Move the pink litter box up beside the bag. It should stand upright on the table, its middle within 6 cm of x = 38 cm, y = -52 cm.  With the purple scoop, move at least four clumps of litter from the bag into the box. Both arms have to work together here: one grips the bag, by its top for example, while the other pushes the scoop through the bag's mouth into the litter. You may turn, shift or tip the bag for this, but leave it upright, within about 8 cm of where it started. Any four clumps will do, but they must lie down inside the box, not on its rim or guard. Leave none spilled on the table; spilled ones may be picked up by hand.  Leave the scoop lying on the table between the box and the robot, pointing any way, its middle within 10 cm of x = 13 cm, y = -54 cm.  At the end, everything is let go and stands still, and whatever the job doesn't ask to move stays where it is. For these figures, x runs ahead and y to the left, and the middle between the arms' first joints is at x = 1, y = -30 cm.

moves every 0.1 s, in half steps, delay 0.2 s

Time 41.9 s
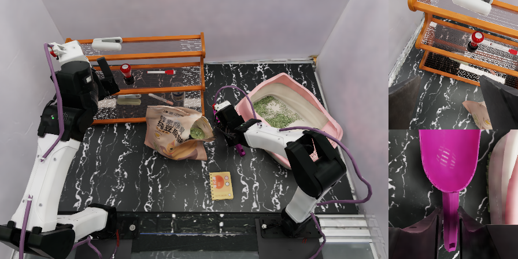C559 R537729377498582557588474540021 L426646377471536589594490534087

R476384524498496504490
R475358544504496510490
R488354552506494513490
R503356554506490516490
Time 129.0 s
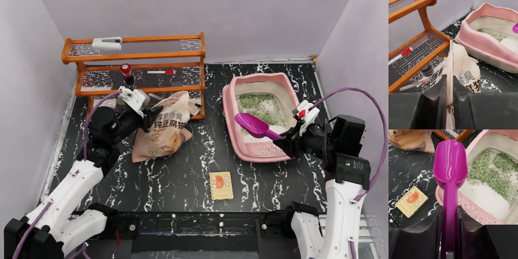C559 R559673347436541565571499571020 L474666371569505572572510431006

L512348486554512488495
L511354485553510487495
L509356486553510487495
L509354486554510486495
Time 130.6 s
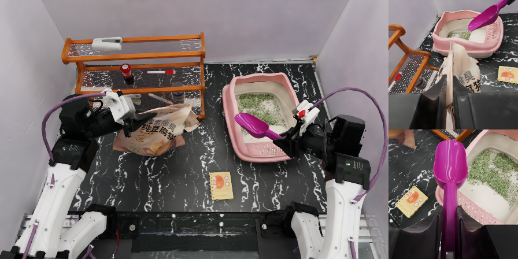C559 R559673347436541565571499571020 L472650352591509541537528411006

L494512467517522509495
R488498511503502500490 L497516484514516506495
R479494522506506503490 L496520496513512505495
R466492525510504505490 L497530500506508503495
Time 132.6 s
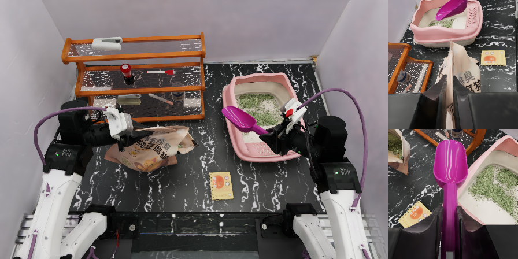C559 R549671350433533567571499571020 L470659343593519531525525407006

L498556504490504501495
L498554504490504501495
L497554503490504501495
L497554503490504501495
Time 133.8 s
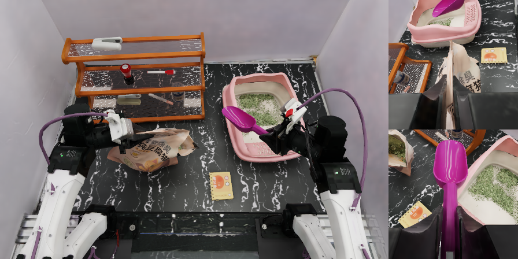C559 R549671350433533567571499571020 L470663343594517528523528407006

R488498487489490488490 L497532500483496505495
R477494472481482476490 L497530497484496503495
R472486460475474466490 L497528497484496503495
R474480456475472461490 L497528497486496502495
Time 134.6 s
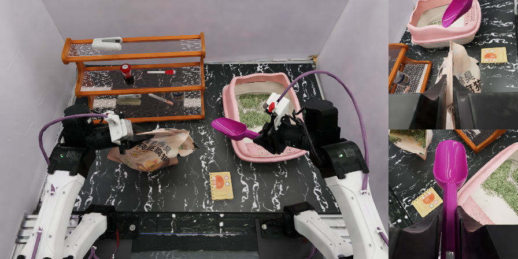C559 R542667344430552549556498583020 L470663343594517528523528407006

R491490451478470458490 L509524498488500511495
R486484458482470462490 L514522498490504512495
R494490470489478473490 L513522499488502514495
R505496479494488481490 L517518501489502515495
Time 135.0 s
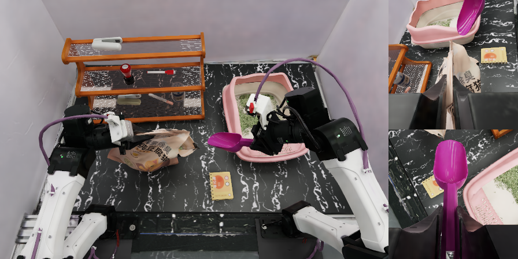C559 R538665338435570530542499591020 L471663343595517527521529407006

R516498482498496489490 L520516498491504517495
R515494489499498493490 L524514497492506518495
R510490493 L521512497492506518495
R507488496 L517512498492504515495
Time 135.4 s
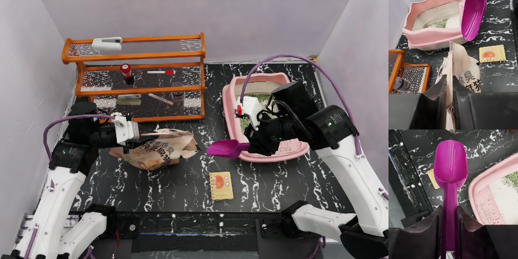C559 R536666335440577522536501593020 L474663342595521522515532407006

R504492496 L514510495492504515495
L513508494494502514495
L514506495494502514495
L512506495494502511495
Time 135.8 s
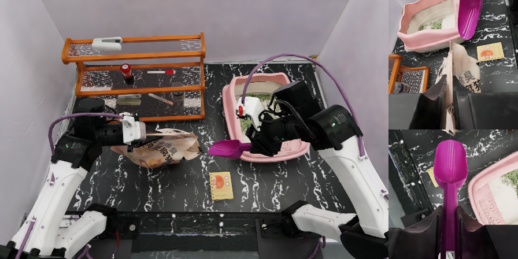C559 R537664334440577522535500594020 L477663341595525518508534406006

L509504495494500511495
L506504497494500508495
L503504497493498507495
L500504500493496507495
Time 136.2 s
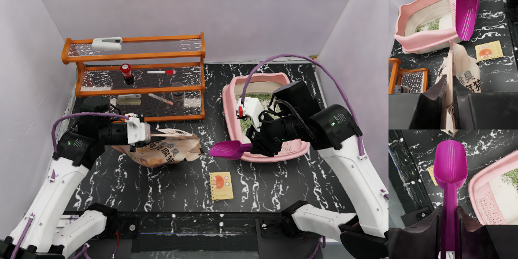C559 R538664334441578522534500594020 L479662341595528516505536407006

L500504500491496505495
L500504500491496505495
L500504500491496505495
L497504500491496505495
L496504498493496504495
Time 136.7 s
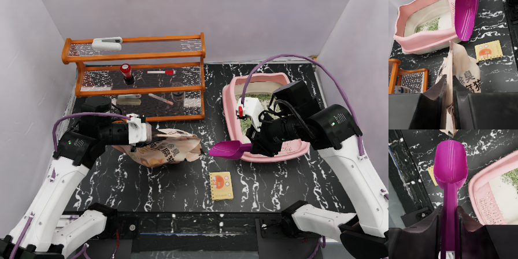C559 R538664334441578522534500594020 L480662341595529515504536407006

L496506496494496503495
L497506494494498503495
L499504496
L499504496494500500495
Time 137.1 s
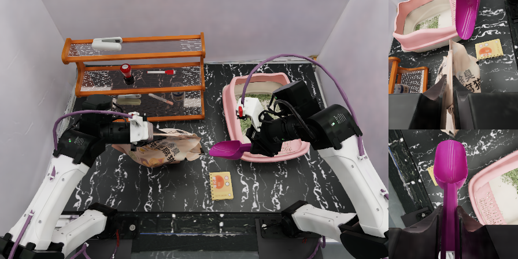C559 R538664334441578522534500594020 L480662341594531516504535406006

L499504496
L500504494
L500504494
L499504496
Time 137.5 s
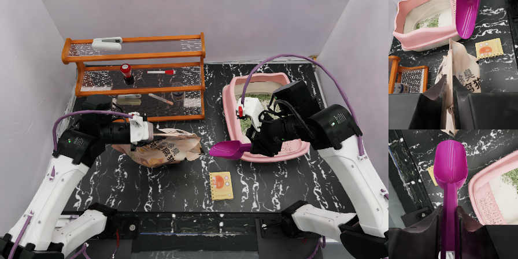C559 R538664334441578522535500594020 L479663341594531516505535406006

L499504496
L500504497
L500504497
L500504497
L500504497
L500504497
L502504496
L502504496
R494502503501502499490 L502504496
R488504505501504499490 L502504496
R485506508500508497490 L502504496
R487506506500508497490 L500504497
R488510508499508496490 L500504497
R487512506499508496490 L500504497
R484514506499508496490 L502504496
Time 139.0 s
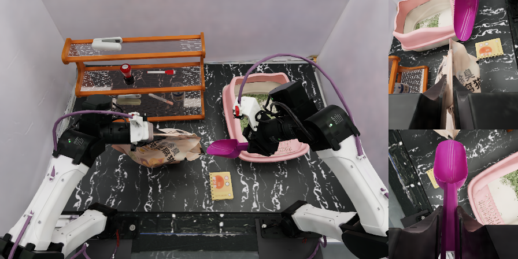C559 R535664335441577524536499593020 L479663341594531516505535406006

R487514506499506496490 L502504496
R488516505499506496490 L502504496
R488518505499508493490 L502504496
R486520505499506493490 L502504496
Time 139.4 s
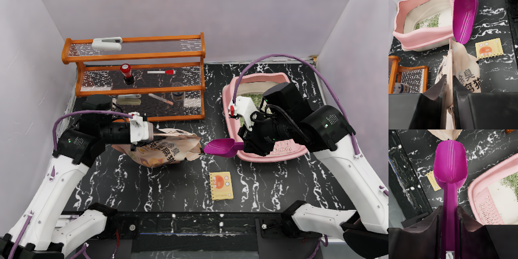C559 R533664335442577525537498593020 L479663341594531516505535406006

R488520505497506494490 L502504496
R490520507496508493490 L500504497
R490520507496508493490 L500504497
R486520505498506491490 L500504497
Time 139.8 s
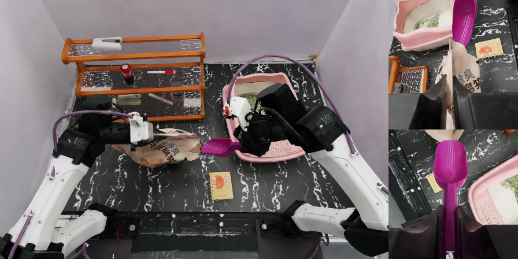C559 R531665335443578526539497592020 L479663341594531516505535406006

R487518506499506493490 L502504496
R487514506499506493490 L502504496
R487512506500506494490 L502504496
R485512508500506494490 L502504496
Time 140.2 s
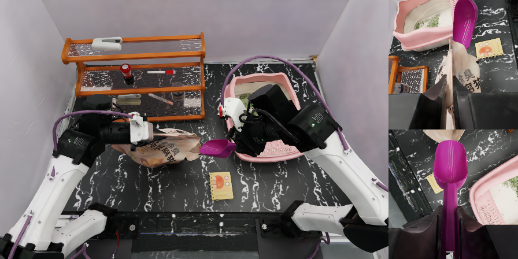C559 R528666336446580526540497592020 L479663341594531516505535406006

R485508508500506497490 L502504496
R485506508502506496490 L500504497
R484506509502506496490 L500504497
R483506508502506496490 L500504497
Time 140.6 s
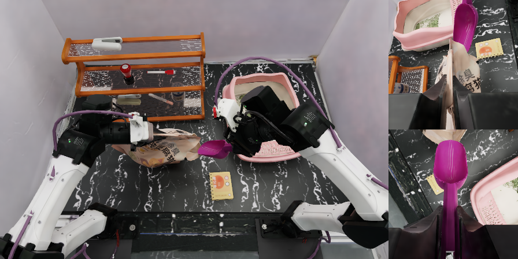C559 R526668336448581526541497591020 L479663341594531516505535406006

R484504509502506496490 L502504496
R484502509502506496490 L502504496
R484502509502506496490 L502504496
R484504509502506496490 L502504496
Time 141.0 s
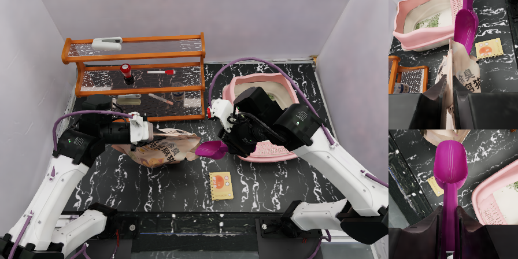C559 R523669336449582526541497591020 L479663341594531516505535406006

R485504508502506496490 L502504496
R485504508502506496490 L500504497
R485504508502506496490 L500504497
R487506509500506497490 L500504497
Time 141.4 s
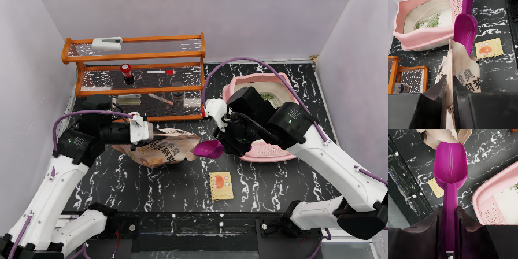C559 R521669337451583526542496590020 L479663341594531516505535406006

R485508511500508497490 L502504496
R485510511500508497490 L502504496
R485508511502508496490 L502504496
R485508511502508496490 L502504496
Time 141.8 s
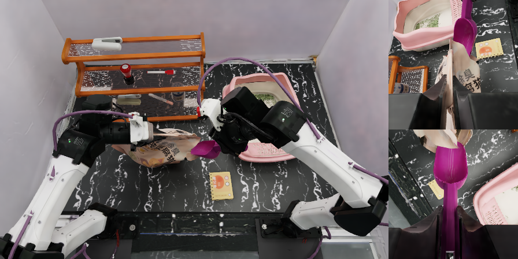C559 R519671337453584526544497590020 L479663341594531516505535406006

R485506511500508494490 L500504497
R487506509502508496490 L500504497
R487508509500508494490 L502504496
R490510509500508494490 L502504496
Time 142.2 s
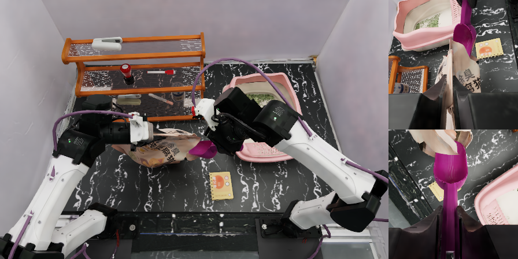C559 R516672338455585527546497589020 L479663341594531516505535406006

R490510509500508494490 L502504496
R490510509500508494490 L500504497
R488510508499508496490 L502504496
R487508509500508497490 L502504496
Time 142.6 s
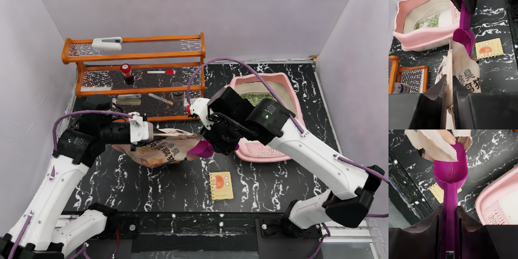C559 R514673339457586527548497588020 L479663341594531516505535406006

R487508509500506497490 L502504496
R487510509 L500504497
R487510512 L500504497
R487510512501504499490 L502504496
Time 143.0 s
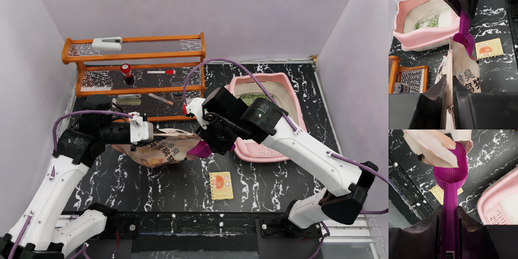C559 R512675340459587526550497587020 L479663341594531516505535406006

R490512512 L502504496
R491512511 L502504496
R492512510 L500504497
R494514508 L502504496
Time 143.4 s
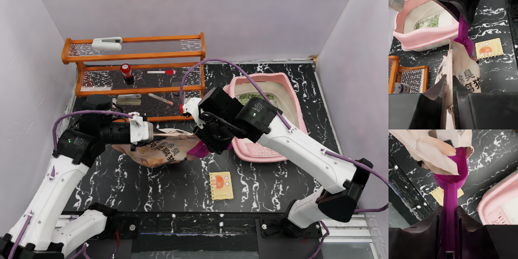C559 R510676341459587526550498586020 L479663341594531516505535406006

R495518507 L502504496
R495520507 L502504496
R497524506 L500504497
R497528506 L500504497
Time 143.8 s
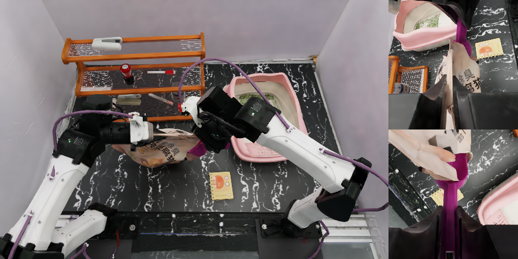C559 R509676342457586527551498586020 L479663341594531516505535406006

R497530506 L502504496
R495534507 L502504496
R493538507 L502504496
R500500500500500500490 L500504497
L500504497
L502504496
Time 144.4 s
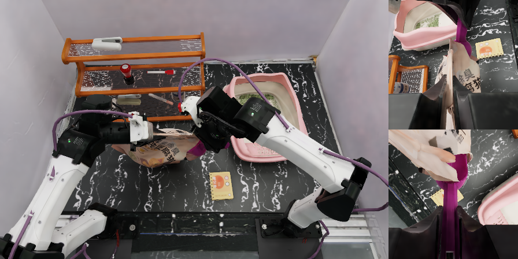C559 R508676342457586528551498586020 L479663341593531517505535406006

L502504496
R504500499499500496490 L502504496
R507500496498502491490 L502502496
R509498495496502487490 L500502497
R512500492495502486490 L500504497
R513504491492502483490 L501502499
R515506492492502480490
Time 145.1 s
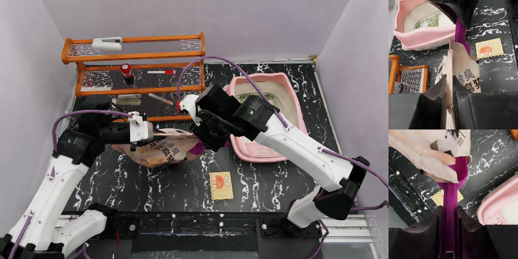C559 R507675342457586527550498586020 L479663341593531517505535406006

R512506495492502480490
R509508498494502478490
R507510499497502484490
R507512499498502489490
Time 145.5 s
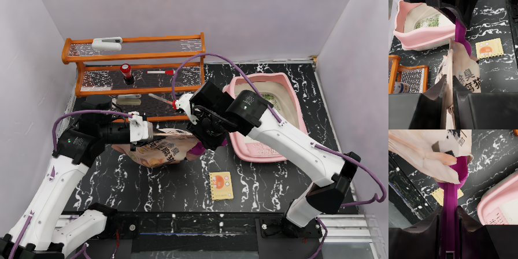C559 R507674342462589525550497586020 L479663341593531517505535406006

R506514500500502492490
R504516499500502494490
R503520500500502494490
R501524501500502494490
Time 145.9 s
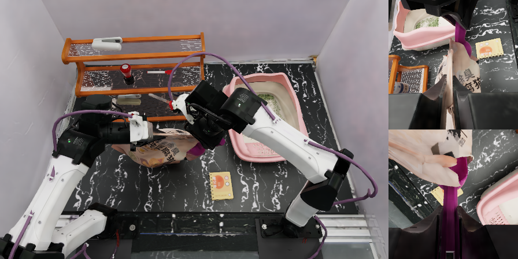C559 R506675343465591524550497587020 L479663341593531517505535406006

R501528501500502494490
R503530503499502493490
R501530501499502493490
R504532502499502493490
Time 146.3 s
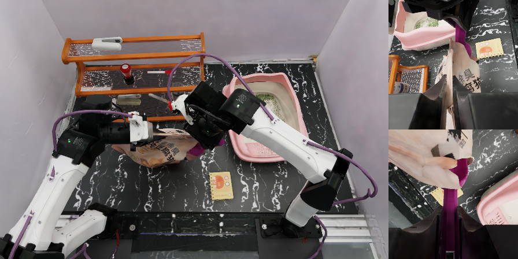C559 R506676343465590524550496586020 L479663341593531517505535406006

R503536503499502493490
R503540503499502493490
R507534502499502493490
R500500500500500500490
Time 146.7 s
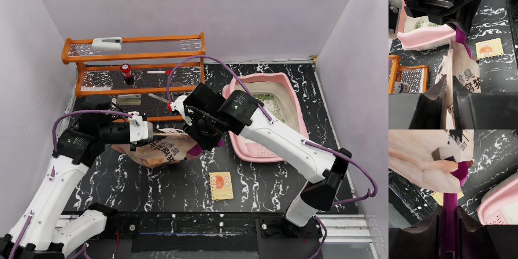C559 R505677343464590524550497587020 L479663341593531517506535406006

R500500500
hold
hold
hold
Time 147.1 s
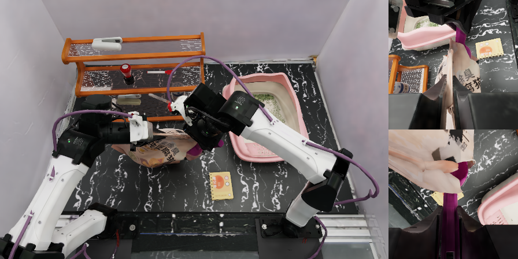C559 R505677343464590524550497586020 L479663341593531517506535406006

hold
R501502501500500503490 L504504499497500503495
R501502501501500504490 L507506502497500506495
R510504502502500511490 L517506504497500511495
R514506501503500516490 L527506506496500517495
R525510501505500523490 L539508508496502522495
R530512500506500527490 L543510509494502527495
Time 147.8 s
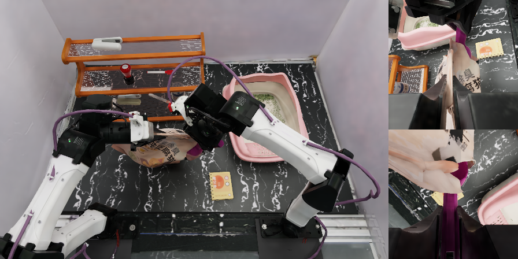C559 R505677343463589525550497586020 L480662342593532517505535406006

R537514499507500531490 L549512507496504531495
R540516496510500534490 L554514505496504534495
R543518494508500536490 L557518503497504535495
R543520494508502536490 L558520501498504537495
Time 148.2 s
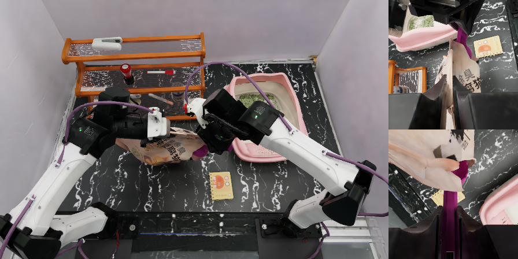C559 R512680342454585527553502585020 L488662343590542513498533406006

R540522491507502537490 L558522499500504538495
R537524490508502539490 L557524497501504540495
R533528486508502539490 L555526496502504541495
R532528485508502539490 L551530494504502540495
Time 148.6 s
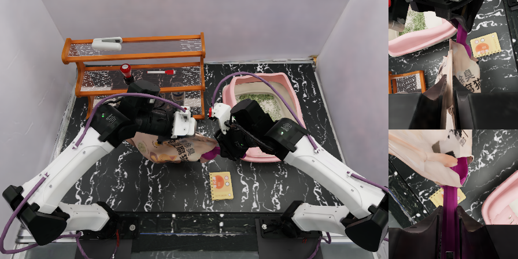C559 R521685340444577531557509582020 L499664343583555508488532406006

R526528484507502537490 L543532494505502541495
R522528485507502534490 L537530493507500537495
R509518489506498527490 L518522499506498530495
R505514490506498524490 L511520501507498526495
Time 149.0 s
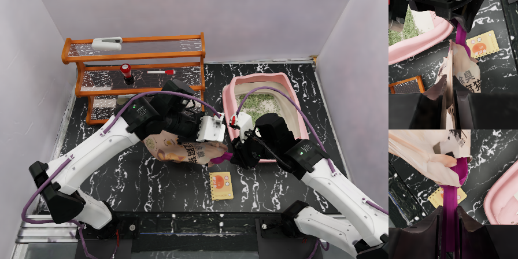C559 R529691338434567536559516579020 L510668341573568503477529407006

R502512493506498522490 L507516502506498524495
R505514493506500522490 L508516500507498523495
R500508494505498517490 L503512500506498519495
R497504497506498516490 L497510503506496516495
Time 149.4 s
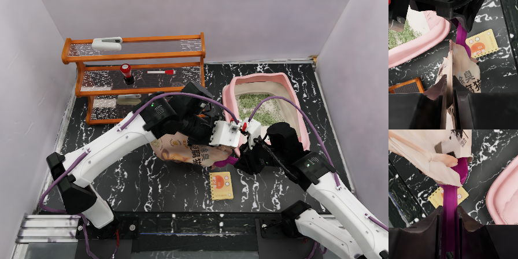C559 R532695336430560538559520578020 L516670340567574502473528408006

R496504498505498514490 L496508504506496516495
R499508499505500514490 L500508503506498516495
R502508496505500514490 L501508501506498516495
R501508499505500512490 L500506503505498514495
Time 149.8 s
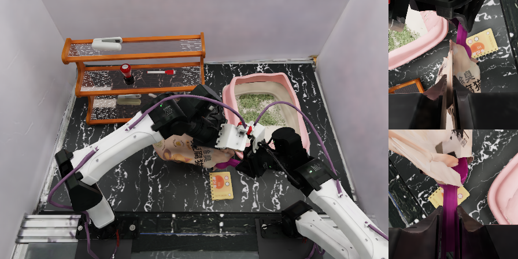C559 R533697335428557539559522577020 L518672339564577502470527408006

R501508499505500512490 L501504504506498513495
R499506501505498509490 L497502506507496510495
R496502501505498509490 L493500504505496509495
R494500503505498506490 L490498507507496507495
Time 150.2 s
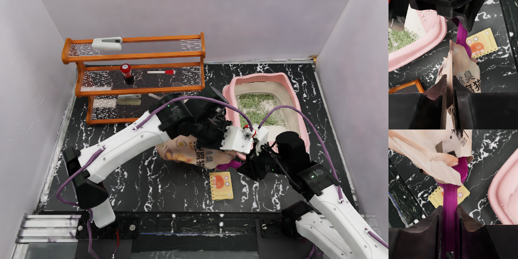C559 R534698334427555540560524577020 L520673338561579502468526409006

R494498503505498506490 L488498508507496507495
R494498503505498506490 L490498507507496507495
R494498503505498506490 L490498507505496506495
R494498503504498504490 L490498507505496506495
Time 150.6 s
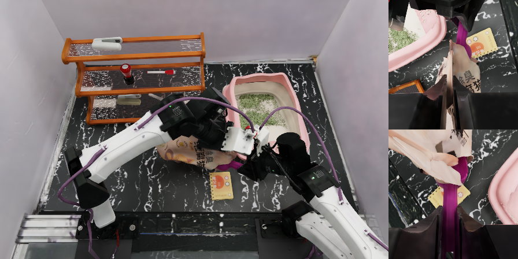C559 R535699334426554540560524577020 L521673338561579502468526409006

R494496503 L490498507505496506495
R494496503 L490498507504498504495
R497494503 L494498505
R499496501 L497500506
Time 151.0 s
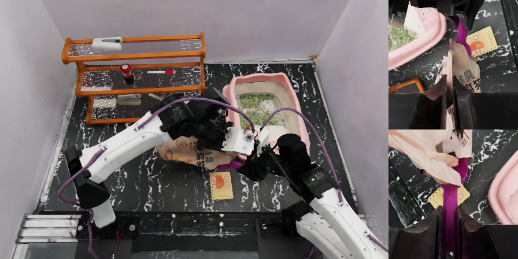C559 R534699334425552541559524577020 L520673338560580503469527409006

R499496501 L497500506
L498500504
L497500503
hold
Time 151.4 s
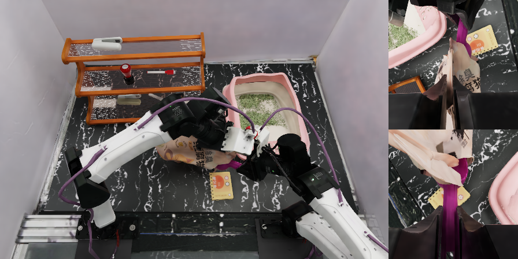C559 R534699334425552541559524577020 L520673338559581503469527409006

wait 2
R500502503501500501490
R500508506501500504490
R500510506
R497512506
R494514505
R493516504
R491516505
